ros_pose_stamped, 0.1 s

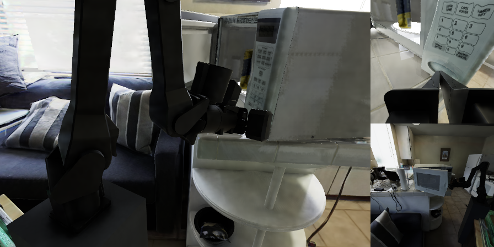R 357 -160 58, 91 -30 -28, -27 -95 16, 0. Camera -142 -241 269, 81 39 -43, 45 -89 5
pose: {position: {x: 0.3566, y: -0.1603, z: 0.0578}, orientation: {x: 0.797, y: -0.063, z: 0.583, w: 0.143}}
gripper: {position: 0.0000}

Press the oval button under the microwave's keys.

pose: {position: {x: 0.3463, y: -0.1539, z: 0.0664}, orientation: {x: 0.804, y: -0.063, z: 0.574, w: 0.141}}
